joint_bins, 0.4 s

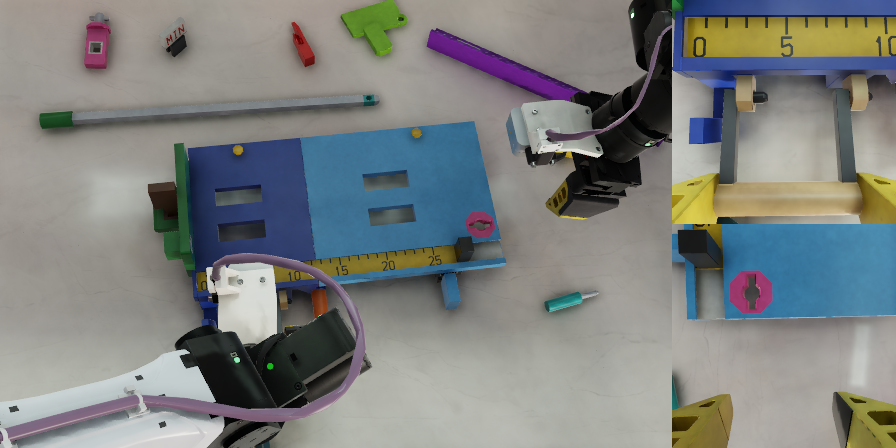R joints -3 119 101 -75 -24 -100, 391 -262 97, -4 41 -91, 99 11 1, 50. L joints -61 99 57 -35 -28 -64, 230 48 42, 50 5 -86, 10 -99 0, 66. Camera 3 2 859, 40 -5 -91, -3 -100 4

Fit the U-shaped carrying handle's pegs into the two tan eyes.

128 128 128 128 128 128 136 128 129 128 128 128 128 172
